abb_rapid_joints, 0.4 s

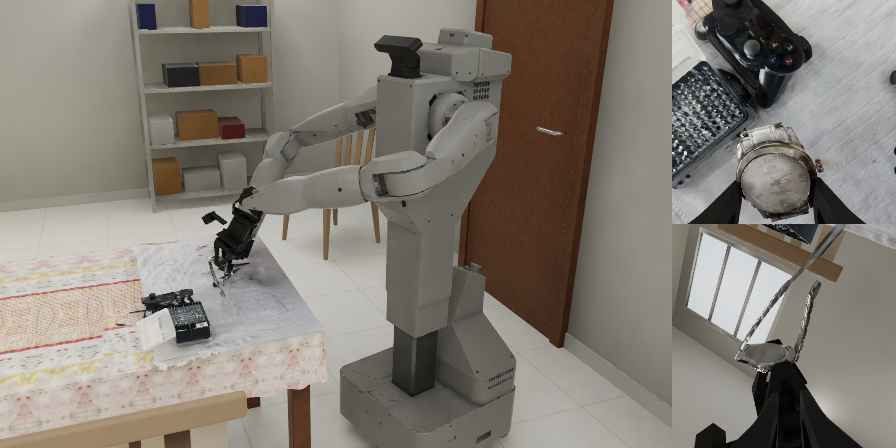R joints -52 -51 83 87 139 -26 -1, 673 -98 146, 63 78 -2, -72 58 -39, 13. L joints 82 27 -99 -78 78 47 2, 726 -35 164, 35 -35 -87, -81 -58 -9, 40. Torso joints -329. Base. Camera 1411 1511 879, -54 -77 -34, -82 57 0
T_ROB_R: MoveAbsJ [-51.7,-50.7,83.1,86.9,139.3,-25.6,-0.6], vmax, fine, tool0;
T_ROB_R: g_MoveTo 13.1;
T_ROB_L: MoveAbsJ [82.4,26.9,-98.8,-77.6,77.9,47.2,2.3], vmax, fine, tool0;
T_ROB_L: g_MoveTo 39.7;
Set_torso [-329.4];
Set_base [0.0,0.0,0.0];

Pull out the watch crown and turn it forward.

T_ROB_R: MoveAbsJ [-63.8,-48.5,98.8,84.4,139.3,-29.1,7.3], vmax, fine, tool0;
T_ROB_R: g_MoveTo 12.9;
T_ROB_L: MoveAbsJ [82.4,26.9,-98.7,-77.6,77.8,47.2,2.5], vmax, fine, tool0;
T_ROB_L: g_MoveTo 0.0;
Set_base [0.0,0.1,0.0];
